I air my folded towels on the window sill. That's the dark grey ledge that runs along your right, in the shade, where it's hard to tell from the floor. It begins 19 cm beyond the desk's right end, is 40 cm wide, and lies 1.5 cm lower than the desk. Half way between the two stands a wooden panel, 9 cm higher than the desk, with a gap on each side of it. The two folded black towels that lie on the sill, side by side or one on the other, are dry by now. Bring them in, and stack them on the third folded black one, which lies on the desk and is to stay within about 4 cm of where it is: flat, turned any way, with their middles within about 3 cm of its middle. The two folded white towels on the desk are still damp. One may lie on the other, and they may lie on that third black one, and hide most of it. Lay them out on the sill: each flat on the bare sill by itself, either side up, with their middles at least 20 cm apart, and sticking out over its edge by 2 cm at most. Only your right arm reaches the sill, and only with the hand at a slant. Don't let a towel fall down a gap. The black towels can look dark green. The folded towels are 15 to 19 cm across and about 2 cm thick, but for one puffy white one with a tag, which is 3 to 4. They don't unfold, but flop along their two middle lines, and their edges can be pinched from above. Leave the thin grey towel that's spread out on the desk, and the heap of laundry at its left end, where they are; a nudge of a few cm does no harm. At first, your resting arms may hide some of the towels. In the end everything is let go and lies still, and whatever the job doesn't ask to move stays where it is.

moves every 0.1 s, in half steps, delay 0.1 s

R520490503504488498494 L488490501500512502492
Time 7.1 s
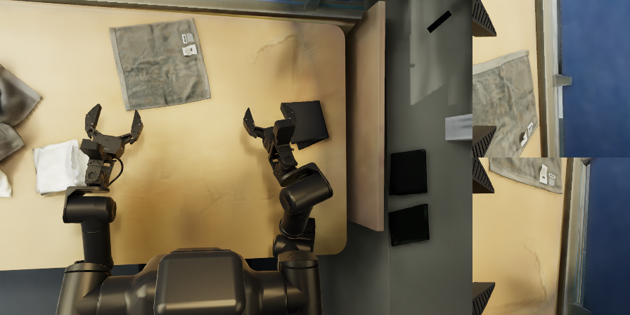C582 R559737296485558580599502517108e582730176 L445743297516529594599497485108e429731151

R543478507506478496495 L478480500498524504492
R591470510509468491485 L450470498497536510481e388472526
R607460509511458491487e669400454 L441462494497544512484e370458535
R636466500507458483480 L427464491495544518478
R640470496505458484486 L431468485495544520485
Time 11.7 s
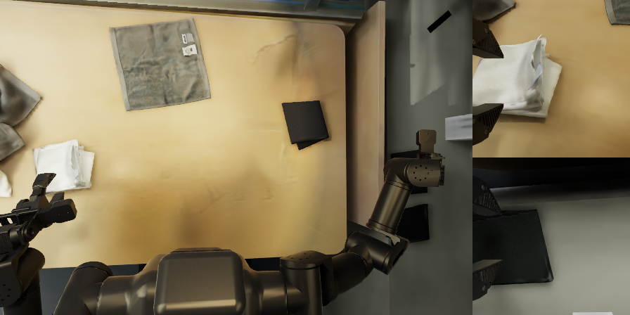C582 R706757239538593498592462496061e626697183 L398744232492590542516543411062e405699122

R487558491 L518556495
R492544495 L510544493
R498522498500502500460 L504524496500500500460
R498510502500502500460 L504510498500500500460e510508499
R498502502500500500460 L502504498500500500460
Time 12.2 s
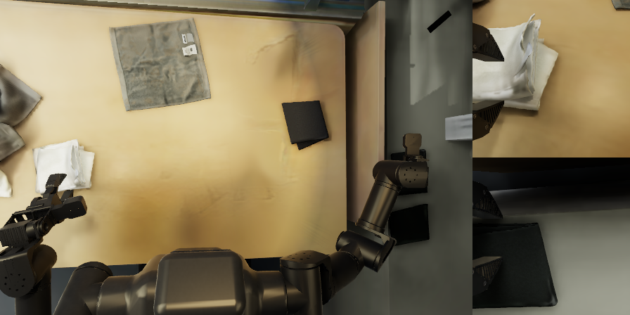C582 R704768238537593498593462495034e622702183 L400754231492591542517542411035e407700121

R498502500500500500466 L502502500500500498465
R500502500500500500477 L502502500498500498476
R500502498500500500490 L502502498498500500483
R500502498500500500491 L502502498500500500484
R500502500500500500491 L502502498500500500484
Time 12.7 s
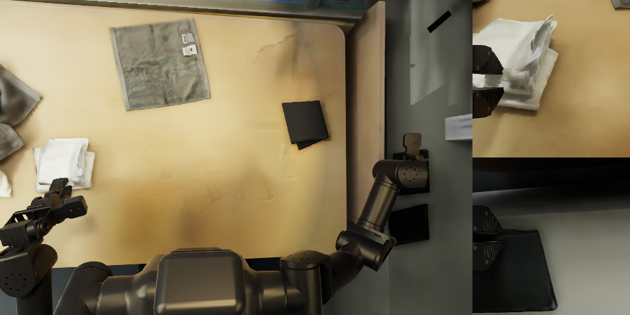C582 R704768238538593498593462495009e622702183 L400754232492590542517543411017e408701121

R500500500500500500491
R500496500 L500498498
R500490500 L500492498
R500464500 L500466500
R502440500 L498442502
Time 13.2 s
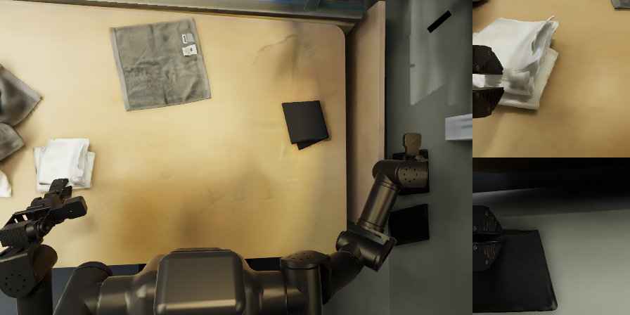C582 R703766238537593498593463495009e623700182 L401752230493591540517541410016e408701122

R510404505502496494491 L489404515508500503490
R513382507499494492491 L484382523514498503490
R523370512499490484491 L470374536525498508490
R527370516500486478491e521460479 L461376545531500510490
R523384514500484478491e514472477 L459388545533500510490
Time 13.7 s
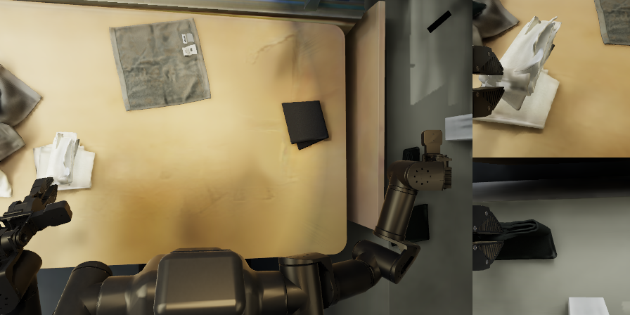C582 R707738240545589501589455501009e630690177 L397726236492585552516552416016e405702125

R523396514500484478491 L459398543533498508490
R519418513501488484491 L468424532525498506490e489504515
R513440509501492488491 L476442524519498507490e487498511
R506468506502496494491 L489470511508498503490
R500488504 L494486506
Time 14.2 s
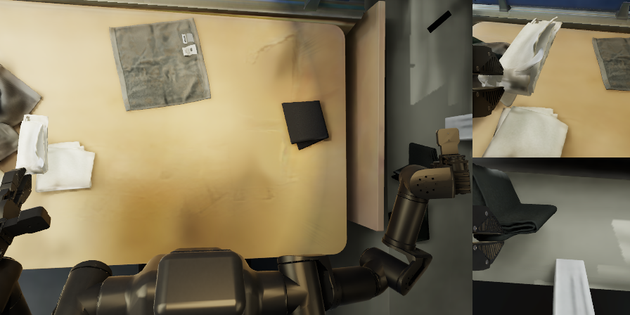C582 R710722242555583506583444508009e632686174 L391711243488575565514566427016e403705129

R498496502 L498494504
R498498502 L498496502
R500496502 L498496500
L498496500
L498496502
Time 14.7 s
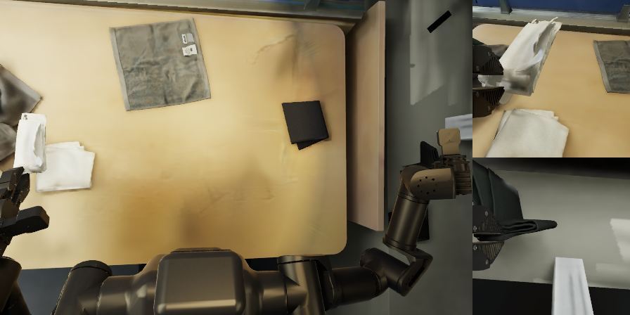C582 R710721242556583506583444508009e632686173 L391710243487574566514567427016e402705129

hold
hold
hold
hold
hold
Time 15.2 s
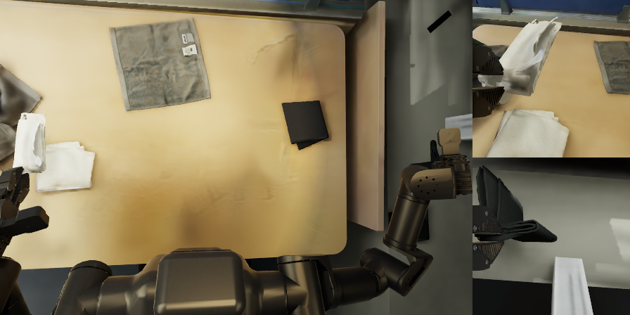C582 R710721242556583506582444508009e632686173 L391710243487574566514567427016e402705129

hold
hold
hold
hold
hold
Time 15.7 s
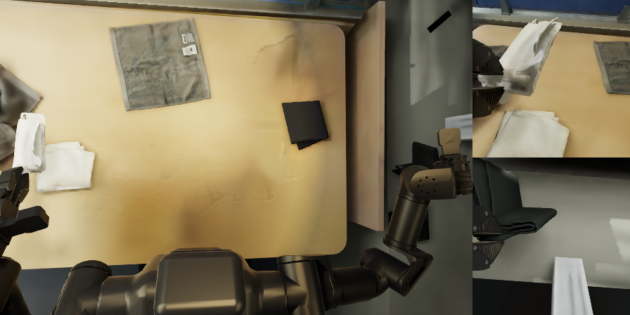C582 R710721242556583506582444508009e632686174 L391709243487574566514567427016e402705129

hold
hold
hold
hold
hold
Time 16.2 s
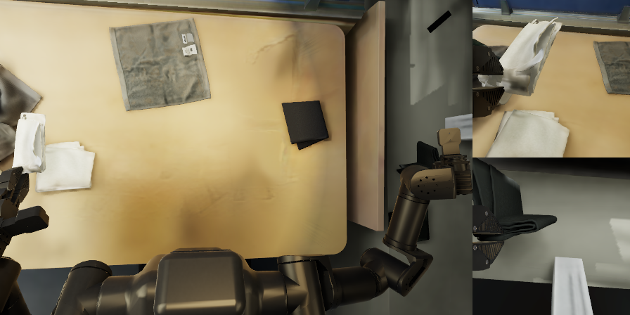C582 R710721242556583506582444508009e632686174 L391709243487574566514567427016e402705129

hold
hold
hold
hold
hold
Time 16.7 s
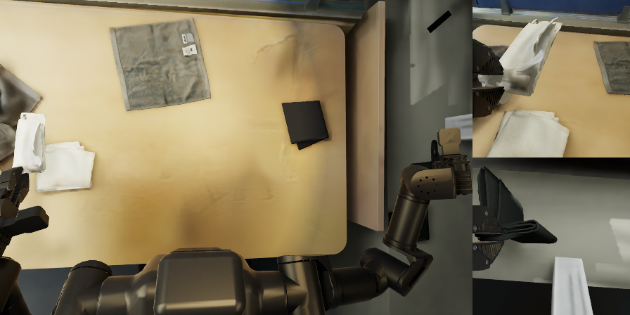C582 R710721242556583506582444508009e632686174 L391709243487574566514567427016e402705129

hold
hold
hold
hold
hold
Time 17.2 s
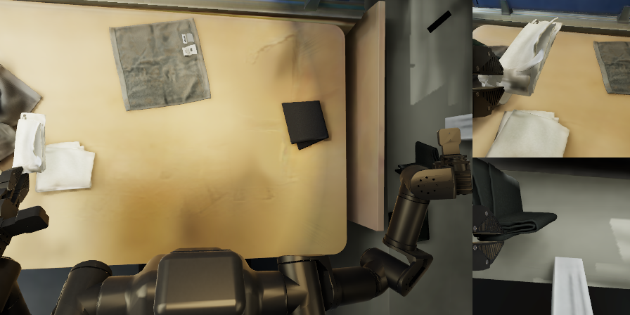C582 R710721242556583506582444508009e632686173 L391709243487574566514567427016e402705130

hold
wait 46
R509474513502490496491 L514502525504500494490
R520448529503480492491 L528506552505500486490
R519418547509468489491 L552512583504502478490
R512404557513458489491 L565514602506502475490
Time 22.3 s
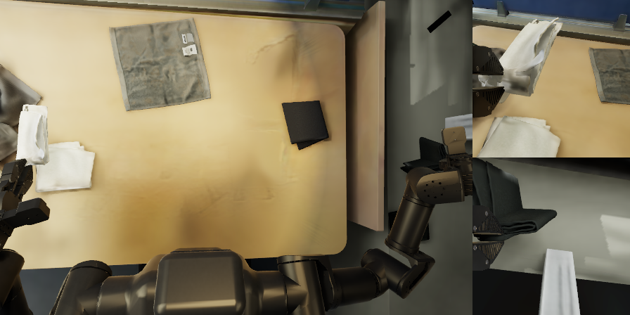C582 R713713247558580514579441517009e632685173 L394710251491573568519568430015e397705135

R483404565513454491491 L580514607506506475490
R456416565512452495491 L583514602504508476490
R424438565508452497491 L591514596502510478490
R404452561506456500491 L597512591501512482490
R386474558502460500491e499498484 L604510581499516486490
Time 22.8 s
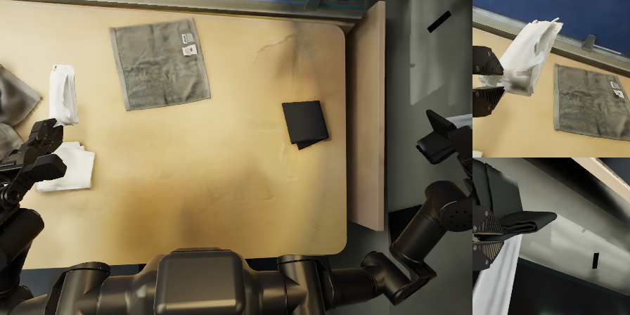C582 R699692266547575546561434544009e631686169 L416712280511569572531566432015e383701163

R381484552502464500491e501496486 L608508575499520490490
R377498549498468500491 L613506564498524494490
R375504547496470502491 L618504556496526498490
R373512551498468500491 L623500541496530504490
R376510555500468498491 L627498531495532510490
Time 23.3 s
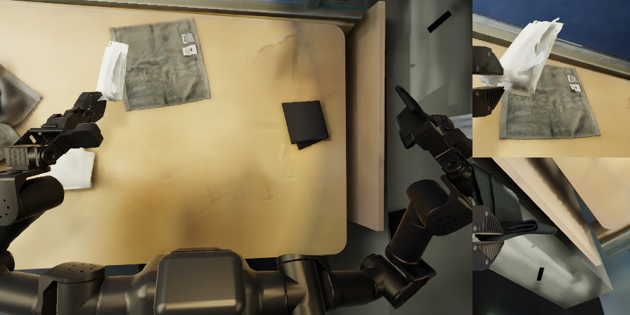C582 R671690278533576557547435559009e631686168 L443713294528569567520564426015e379694188

R378520559502470496491 L632496517497536514490
R382524562504470494491e507486512 L637492506497540516490
R386538566506470494491e507486512 L638494498497540520490
R395548570507474489491 L634494499499538520490
R415576568509478489491 L634498495499536520490
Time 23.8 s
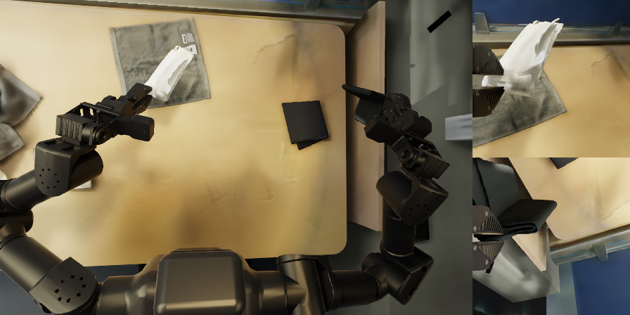C582 R642695295521571567527430566009e632685170 L475712297537575555487562423015e391694216

R431590569513480489491 L632500497499534520490e583476592
R450604530504490496491 L634502497499534520490e590470586
R461606493494496498491 L628502499499530520490
R450578467486500503491 L628506501497526518490
R432558451480500505491 L628510501497522518490
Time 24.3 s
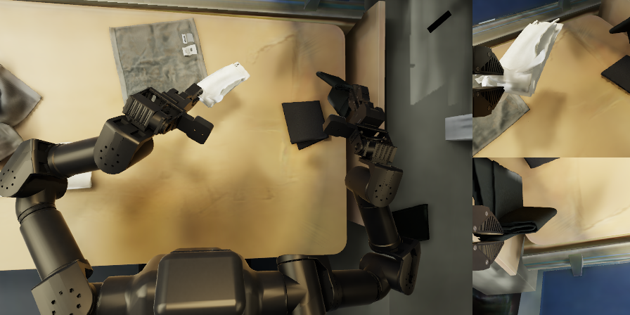C582 R625719302517569571517427567009e631686171 L513711297538583542453556432015e417688238

R424538445482498505491 L619514504495516516490
R423542437480498505491 L609516504493512517490
R429556425476500506491 L581514504493506513490
R434564418476500506491 L556512504493502509490e561462516
R448574415474498506491 L524510504496500504490e525468508
